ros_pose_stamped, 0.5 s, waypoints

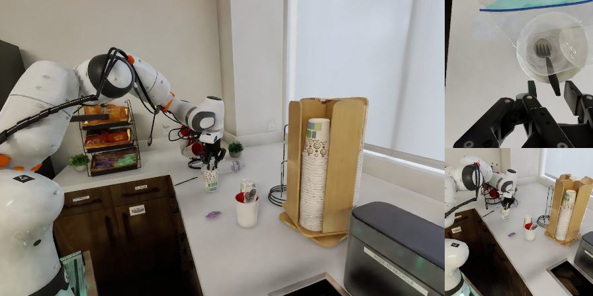R 663 301 147, 3 25 -97, 98 -17 -1, 38. Camera 135 -560 521, 55 79 -27, 81 -58 -6
pose: {position: {x: 0.6633, y: 0.3010, z: 0.1470}, orientation: {x: -0.760, y: -0.638, z: -0.093, w: 0.086}}
gripper: {position: 0.0376}

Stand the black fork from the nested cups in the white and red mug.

pose: {position: {x: 0.6669, y: 0.2964, z: 0.1571}, orientation: {x: -0.761, y: -0.637, z: -0.095, w: 0.081}}
gripper: {position: 0.0000}
